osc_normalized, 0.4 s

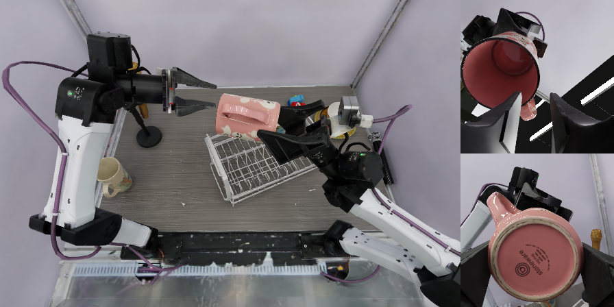R 178 -55 477, 36 70 62, 93 -24 -27, 86. L 220 65 509, 16 -95 -26, 60 -12 79, 33. Camera -113 16 856, 49 2 -87, -1 -100 -2

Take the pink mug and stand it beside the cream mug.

[-0.006, 0.003, 0.002, 0.006, 0.002, 0.000, -0.35, 0.000, 0.000, 0.000, 0.001, -0.004, -0.001, 0.23]
